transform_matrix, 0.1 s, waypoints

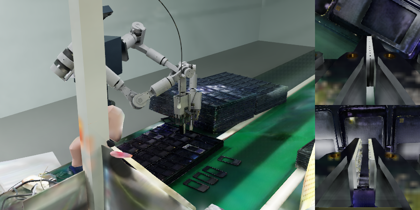R 472 -72 76, 4 -3 -100, -36 -93 1, 7. L 490 35 53, 7 -31 -95, -98 -19 -1, 0. Camera 936 -1739 849, -32 88 -34, 94 34 0
right matrix: 0.934 -0.356 0.044 0.472 -0.355 -0.935 -0.026 -0.072 0.050 0.009 -0.999 0.076; gripper: 0.007
left matrix: 0.175 -0.982 0.068 0.490 -0.932 -0.187 -0.310 0.035 0.317 -0.009 -0.948 0.053; gripper: 0.000

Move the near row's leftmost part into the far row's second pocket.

right matrix: 0.939 -0.340 0.047 0.354 -0.339 -0.941 -0.022 0.028 0.052 0.004 -0.999 0.081; gripper: 0.010
left matrix: 0.182 -0.982 0.059 0.489 -0.935 -0.191 -0.299 0.034 0.305 -0.001 -0.952 0.051
